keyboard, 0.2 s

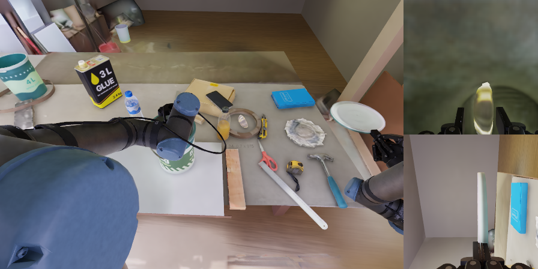R 613 524 467, -8 1 100, 1 100 0, 3. L -149 640 520, -33 90 27, 88 20 43, 38. Camera 746, -1 75 67, 100 1 0

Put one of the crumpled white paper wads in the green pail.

R> x3 L> r52
